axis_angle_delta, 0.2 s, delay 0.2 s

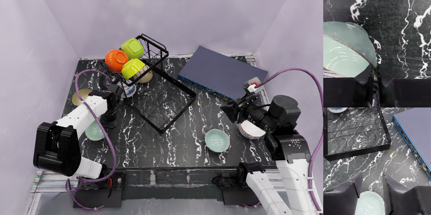R 224 -207 275, 78 55 -29, 57 -82 -3, 31. L 215 291 78, 9 24 -97, -14 -96 -25, 5. Camera -126 25 850, 51 2 -86, 0 -100 -2

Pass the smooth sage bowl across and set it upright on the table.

right position: -0.1 -0.2 1.0; rotation: -0.50 -0.83 0.25 2.1; gripper: 3.0
left position: -0.8 1.9 0.3; rotation: 0.84 0.53 -0.07 6.5; gripper: 0.0
